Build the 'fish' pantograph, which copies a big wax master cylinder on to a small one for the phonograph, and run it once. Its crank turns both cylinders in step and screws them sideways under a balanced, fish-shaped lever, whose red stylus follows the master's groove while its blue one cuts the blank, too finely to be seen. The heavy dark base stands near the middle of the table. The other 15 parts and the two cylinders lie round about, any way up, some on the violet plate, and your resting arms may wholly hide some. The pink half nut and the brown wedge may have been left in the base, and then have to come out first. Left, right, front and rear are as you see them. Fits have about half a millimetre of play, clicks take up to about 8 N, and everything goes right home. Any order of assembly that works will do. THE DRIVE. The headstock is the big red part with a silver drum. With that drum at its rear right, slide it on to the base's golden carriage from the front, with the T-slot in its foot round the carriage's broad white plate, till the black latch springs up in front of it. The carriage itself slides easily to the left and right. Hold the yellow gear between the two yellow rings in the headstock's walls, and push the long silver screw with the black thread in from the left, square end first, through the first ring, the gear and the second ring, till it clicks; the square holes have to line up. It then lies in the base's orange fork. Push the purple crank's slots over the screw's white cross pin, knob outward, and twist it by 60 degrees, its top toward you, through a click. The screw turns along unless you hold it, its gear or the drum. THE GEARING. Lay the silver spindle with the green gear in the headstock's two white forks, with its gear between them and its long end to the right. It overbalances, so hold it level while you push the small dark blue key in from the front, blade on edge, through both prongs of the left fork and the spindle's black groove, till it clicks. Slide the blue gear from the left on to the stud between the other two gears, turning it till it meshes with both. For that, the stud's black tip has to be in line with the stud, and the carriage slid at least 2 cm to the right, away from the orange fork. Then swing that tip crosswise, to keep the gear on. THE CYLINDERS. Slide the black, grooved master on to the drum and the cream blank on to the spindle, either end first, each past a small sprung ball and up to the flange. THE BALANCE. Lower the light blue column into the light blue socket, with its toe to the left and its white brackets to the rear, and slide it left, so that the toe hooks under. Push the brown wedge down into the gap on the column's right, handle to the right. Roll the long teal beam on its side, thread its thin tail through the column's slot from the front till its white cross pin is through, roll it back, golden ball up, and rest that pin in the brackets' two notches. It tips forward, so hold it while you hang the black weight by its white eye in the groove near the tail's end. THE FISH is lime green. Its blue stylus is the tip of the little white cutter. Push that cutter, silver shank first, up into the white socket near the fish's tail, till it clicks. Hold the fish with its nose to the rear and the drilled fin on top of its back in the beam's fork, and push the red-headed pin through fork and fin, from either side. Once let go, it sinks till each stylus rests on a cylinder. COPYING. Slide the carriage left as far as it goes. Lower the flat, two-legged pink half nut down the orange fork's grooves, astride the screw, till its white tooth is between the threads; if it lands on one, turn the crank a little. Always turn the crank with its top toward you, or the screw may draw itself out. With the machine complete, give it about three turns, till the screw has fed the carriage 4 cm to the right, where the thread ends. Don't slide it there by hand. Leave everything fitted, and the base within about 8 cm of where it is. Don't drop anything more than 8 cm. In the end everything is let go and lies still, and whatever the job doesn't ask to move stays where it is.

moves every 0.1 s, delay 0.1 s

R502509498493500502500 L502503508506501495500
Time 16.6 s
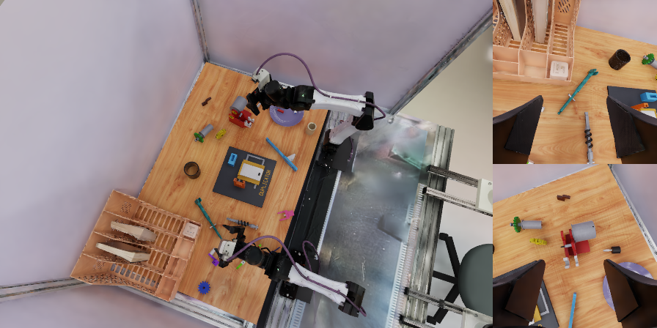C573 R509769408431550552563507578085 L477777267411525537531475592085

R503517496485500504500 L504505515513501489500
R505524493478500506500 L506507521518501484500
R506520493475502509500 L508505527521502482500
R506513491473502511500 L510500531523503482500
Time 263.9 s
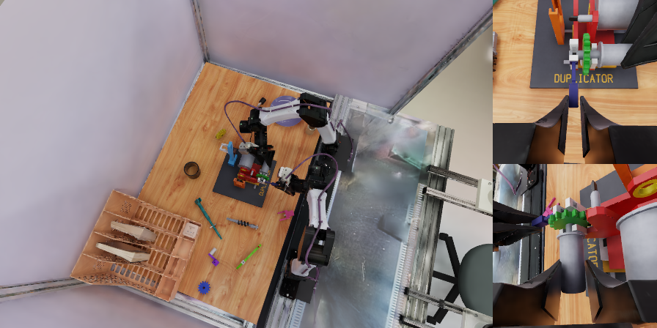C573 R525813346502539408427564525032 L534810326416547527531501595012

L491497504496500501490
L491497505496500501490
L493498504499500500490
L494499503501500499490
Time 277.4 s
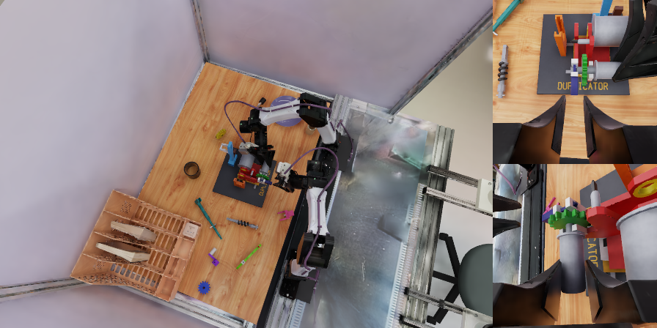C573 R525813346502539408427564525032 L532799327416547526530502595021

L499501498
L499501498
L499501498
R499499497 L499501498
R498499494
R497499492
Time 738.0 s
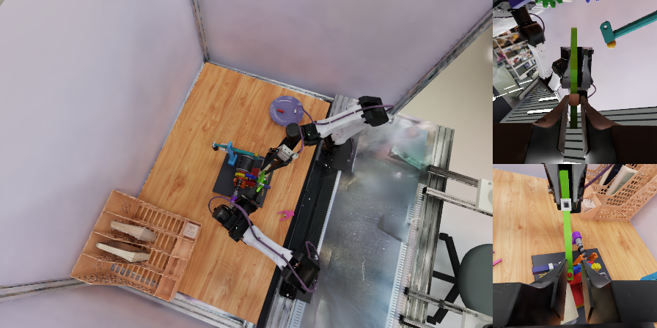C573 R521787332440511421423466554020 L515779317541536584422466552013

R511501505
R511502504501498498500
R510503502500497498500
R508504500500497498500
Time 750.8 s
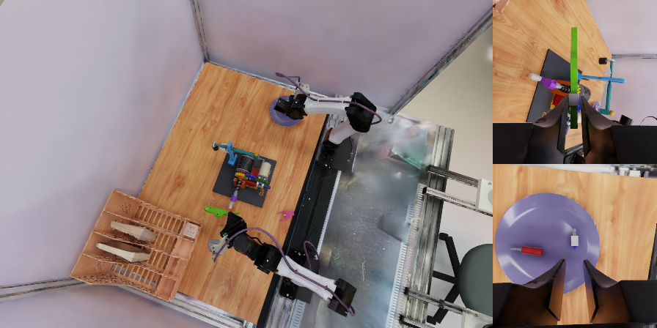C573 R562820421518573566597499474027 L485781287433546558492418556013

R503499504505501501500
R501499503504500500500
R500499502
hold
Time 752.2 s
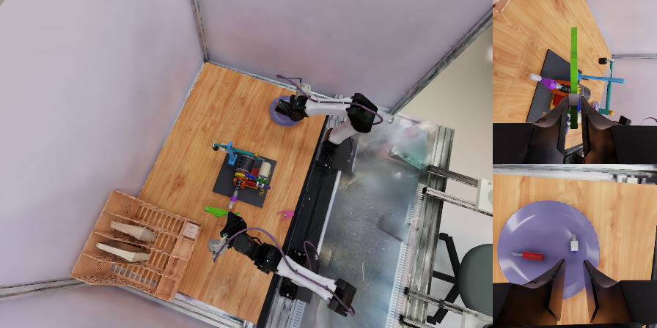C573 R562820422519569570596501473027 L485781287433546558492418556013

R501520507497499501500
R499519508497499502500
R497515507497499503500
R494512506497499504500
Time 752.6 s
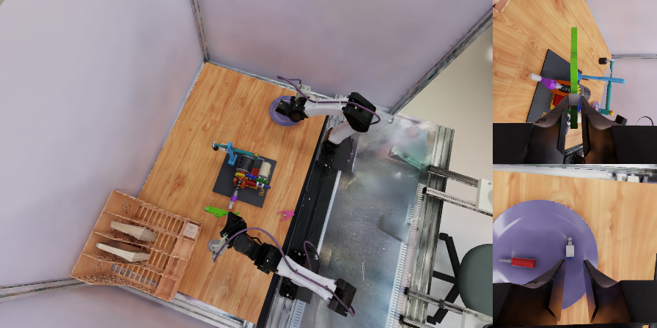C573 R564825423520570569596498474027 L485781287433546558492418556013

R494510504497499503500
R495509504497499503500
R496510503497499503500
R497511503497500503500
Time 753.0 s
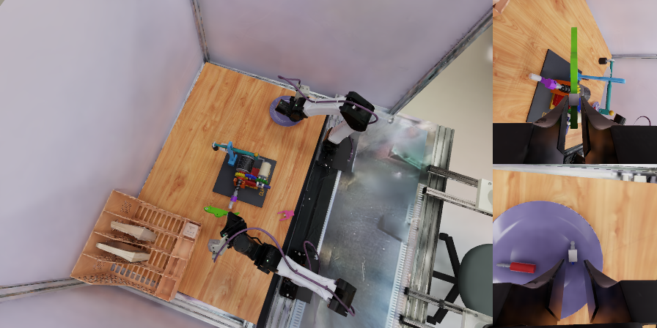C573 R564828425519570569597499474027 L485781287433546558492418556013

R497510503497500503500
R496507502497499503500
R496504502497499503500
R497503500497499503500
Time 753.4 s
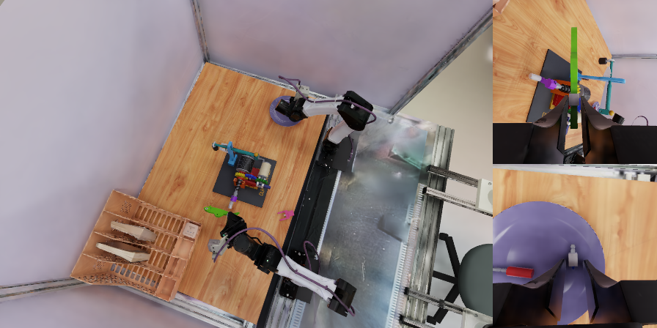C573 R564830426519570569597499474027 L485781287433546558492418556013

R498502500497500502500
R498502499497500502500
R498502499497500502500
R498502499497500502500
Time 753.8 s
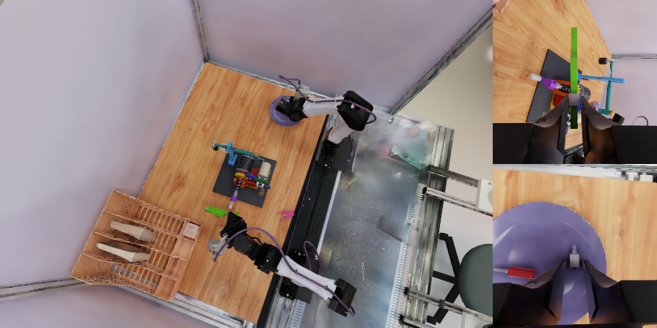C573 R564830426518570569597500474027 L485781287433546558492418556013

R499502498
R499502498
R500501497
R500501498
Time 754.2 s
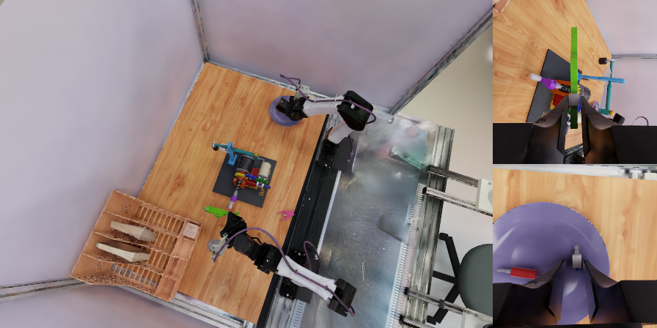C573 R563831426517571568597501474027 L485781287433546558492418556013

hold
R501500498
hold
hold
hold
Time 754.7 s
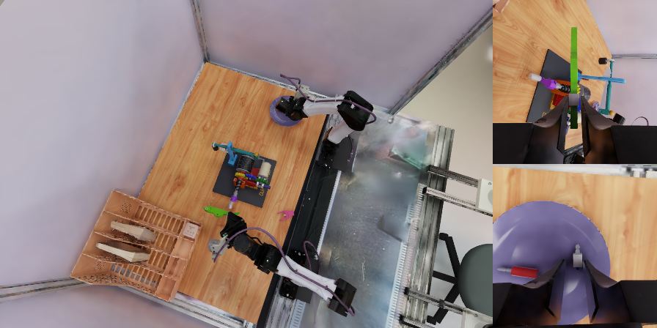C573 R563831426516572568597502474027 L485781287433546558492418556013

hold
hold
R502500500500500499490
R501501500500500499490
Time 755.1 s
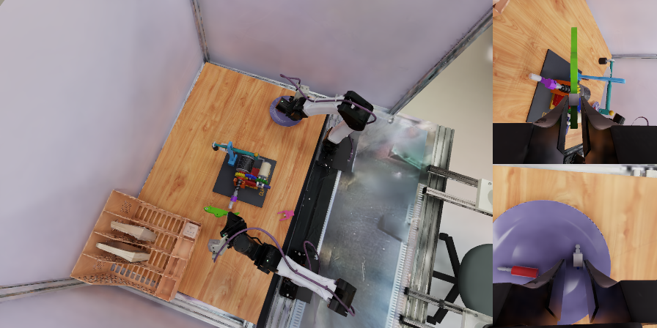C573 R563831426517572567597502475025 L485781287433546558492418556013

R500501500501500500476
R498500501501500500482
R498500501501500501489
R498501501501500501489
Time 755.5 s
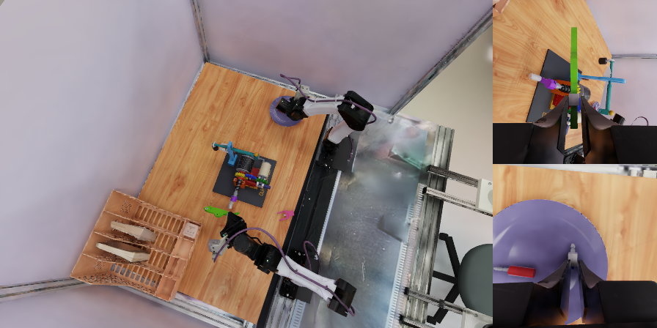C573 R563831426517572567597500475011 L485781287433546558492418556013

R498500501501500501489
R498494501
R498487501
R499473501
R498460502
R495462505504500503490
R495473506504500502490
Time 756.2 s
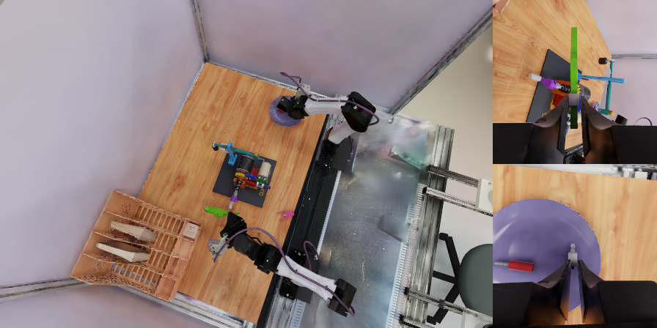C573 R564826425518574565597499475011 L485781287433546558492418556013

R499487504
R499492505
R495491506504500501490
R494491507504500502490
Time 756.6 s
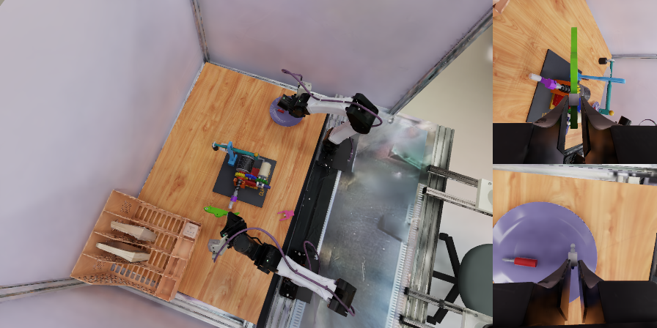C573 R565823424518574565597498475011 L485781287433546558492418556013

R494491507504501502490
R495493506504500501490
R498495505503501501490
R500498504
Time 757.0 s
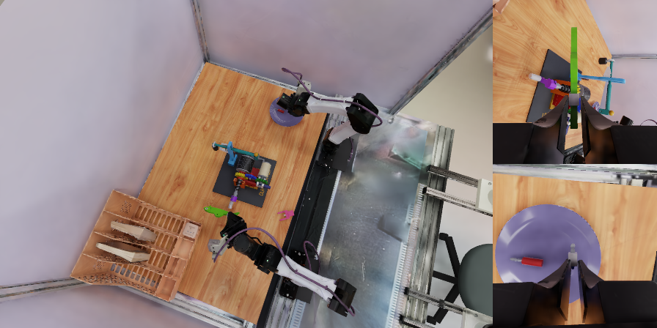C573 R563821425517573566597500475011 L485781287433546558492418556013

R501498503
R501499502
hold
hold
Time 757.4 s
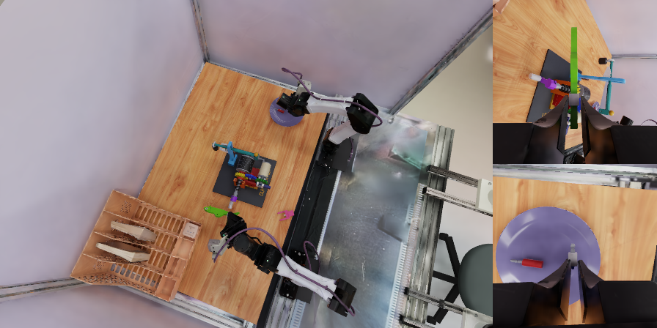C573 R563821425517572567597500475011 L485781287433546558492418556013

hold
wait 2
R490497496498495502490 L505496514500503502490
R482493492495490503490 L510491527499505504490
R474490489493486504490 L513486539498507506490
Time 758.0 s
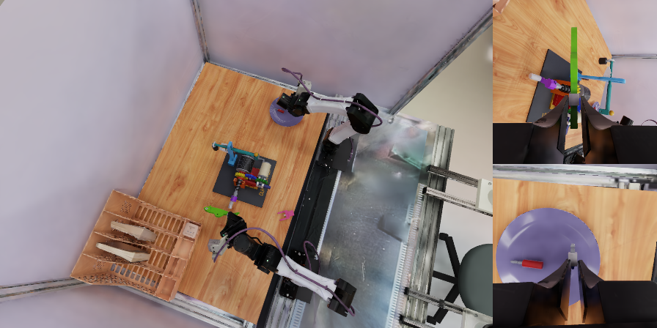C573 R563821426517572567597500475011 L485781289434546559493418557013

R469488484490482505490 L515481542499507508490
R468489480488480505490 L513479539500505509490
R470489477487479505490 L513480536500504509490
R471488475488479505490 L516480536500503509490
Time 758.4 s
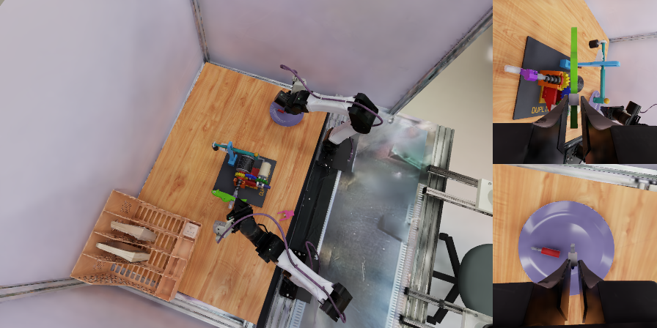C573 R555817424506575566599504486011 L492777302439544566504419558013

R471487473488478505490 L518480536501503509490
R472486472489478505490 L519480534502503508490
R471483470488475506490 L519480532502502508490
R470481468488473506490 L520479531503502508490
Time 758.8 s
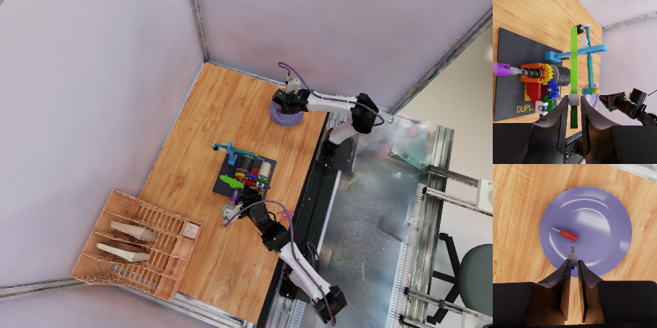C573 R548813420492580560600508502011 L500772314442540571515419557013

R475483472490477506490 L516483523503501507490
R475481469490475506490 L515484519503500506490
R475479465491473507490 L514485518503500505490
R473474461491469508490 L510486514502499504490
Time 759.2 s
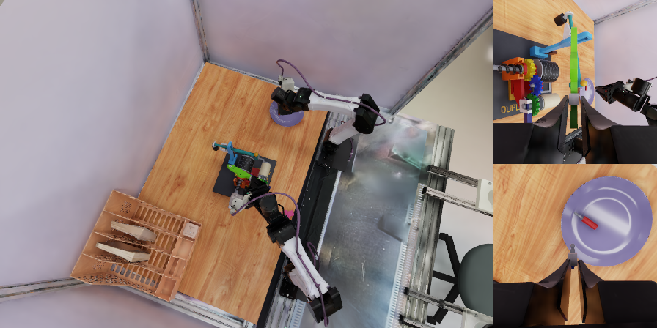C573 R541808414478583552597513520011 L507768322444536575522419555013

R473470458491467509490 L505490509502499503490
R475470458491467510490 L498494502502497502490
R478471457492466509490 L497496500501497502490
R480472456492466510490 L498496501
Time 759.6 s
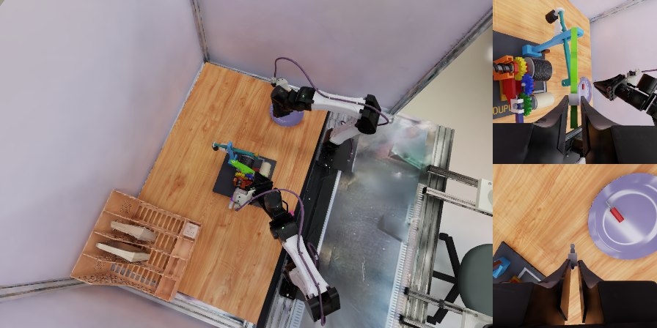C573 R534800406461583540588521542011 L509766325444534575524419554013

R481472456493465510490 L499497501
R483471456493465511490 L500497501
R485470455494465512490 L500497501
R487469455495465513490
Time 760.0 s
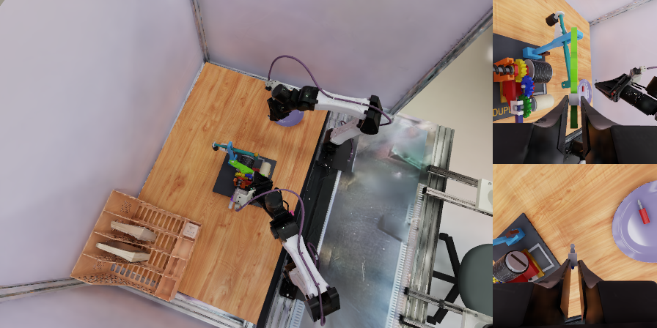C573 R529793397447581524573529562011 L509766325442533575524419554013

R490467454496465513490
R492466455497465514490
R493465455497464515490
R496465455498465516490
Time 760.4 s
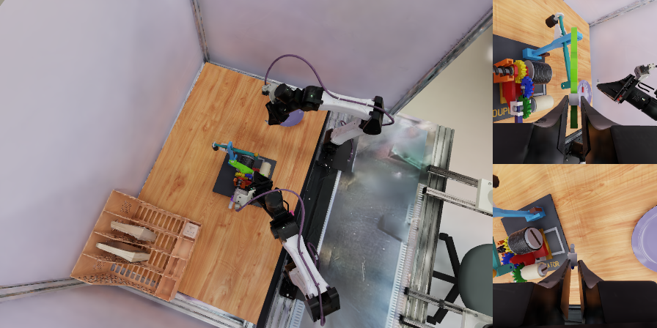C573 R527786388436576507551536578011 L509765325442532574524419554013

R498464455498465517490
R498464455499465518490
R498464456499465519490
R495467456500465520490
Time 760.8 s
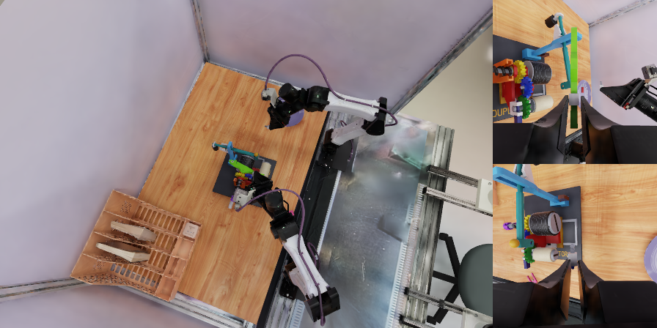C573 R527779379428569490526540588011 L509765325442532574524419554013

R493469456500465521490
R488471456500465522490
R486472457500465523490
R483476457500465524490
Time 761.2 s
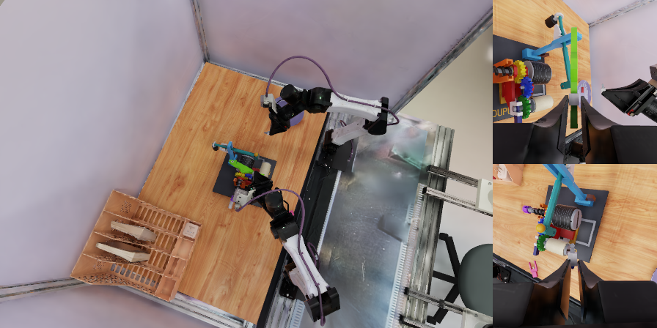C573 R526774370426561472499540591011 L509765325442532574524419554013

R480480457500465524490
R479486456500466523490
R480492456500466522490
R484496456500466523490
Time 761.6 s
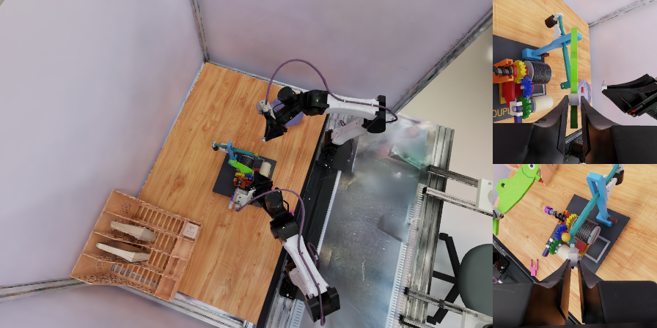C573 R520770361426549455470536588011 L509765325442532574524419554013

R487496456500467523490
R491495456500467525490
R493493455500467525490
R496494457499468525490
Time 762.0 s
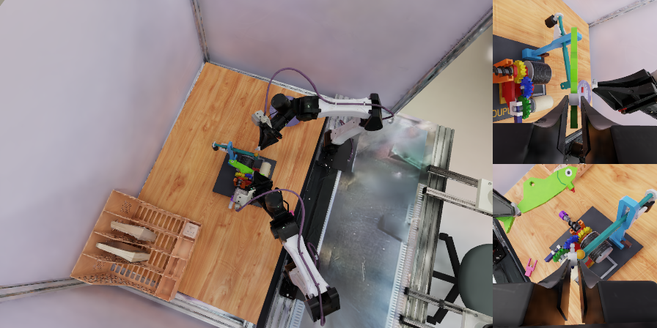C573 R515772352431539439445528579011 L509765325442532574524419554013

R499494460499470524490
R502495466498474520490
R505494470498476518490
R506495473498478516490
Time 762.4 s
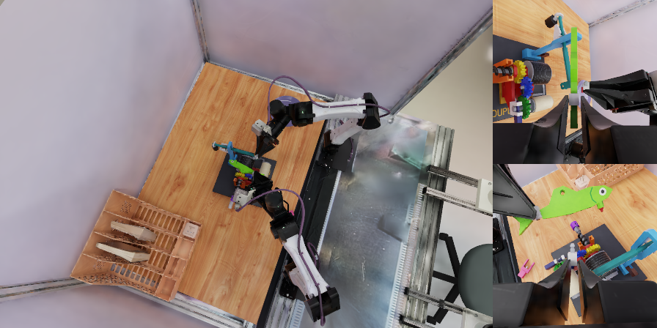C573 R513772344439530426427517567011 L509765325442532574524419554013

R508497475499480514490
R509499477499482512490
R510500478498482511490
R510501479498483511490
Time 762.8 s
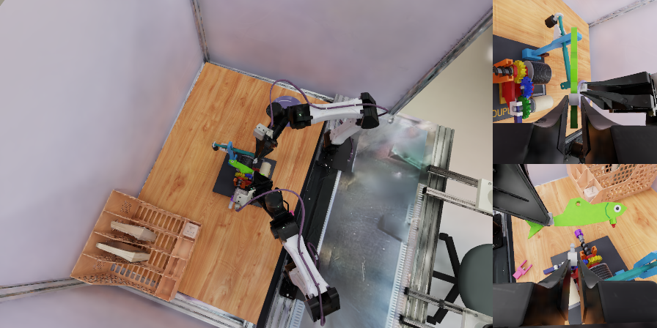C573 R512771340444524421420509559011 L509765325442532574524419554013

R510502480498483511490
R510501482498485509490
R510500485498487507490
R510499488498488506490
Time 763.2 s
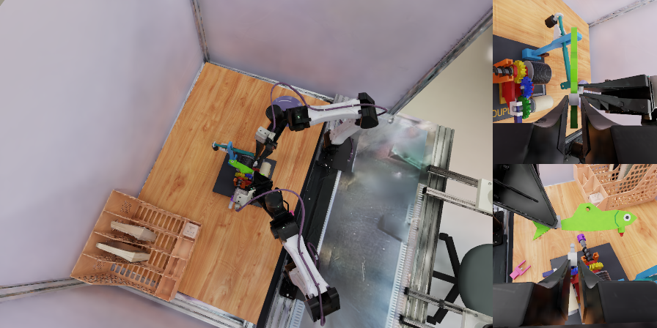C573 R512771337448521417416504554011 L509765325442532574524419554013

R511501489498489504490
R511502489498489504490
R510502490498490503490
R509502491498491502490
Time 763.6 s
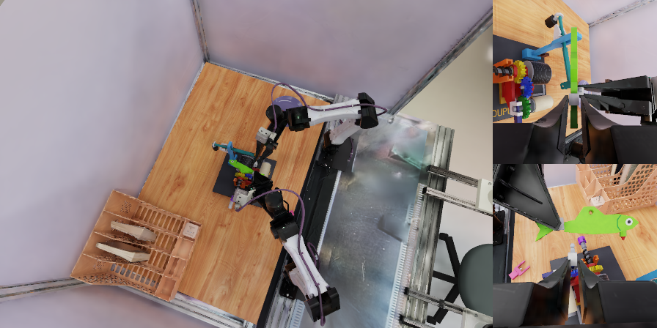C573 R513771336450520416414502551011 L509765325442532574524419554013

R508500492499493502490
R506499495499495501490
R504499497
R502499499
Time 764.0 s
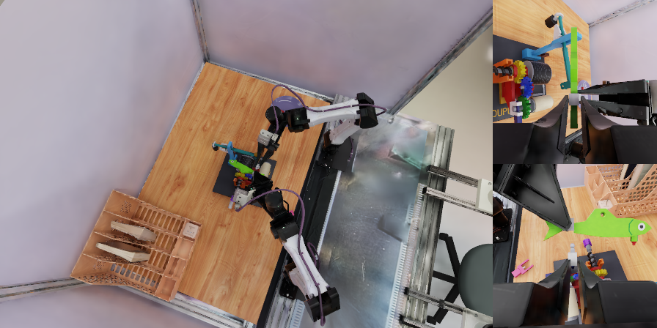C573 R515771334455518412411501545011 L509765325442532574524419554013

hold
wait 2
R498497498499500499490
R496495495497499498490
R495494493497499498490
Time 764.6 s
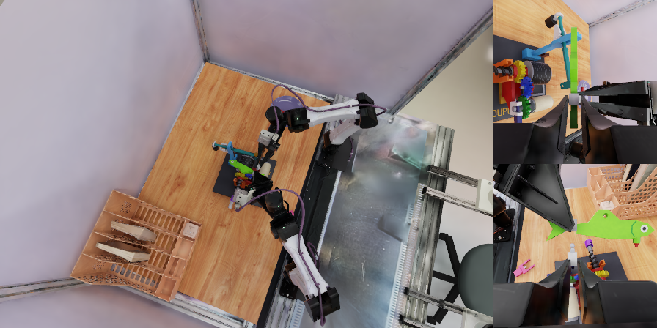C573 R515771334457517412410501544011 L509765325442532574524419554013

R495493492497500498490
R496491495
R496489497
R495490500
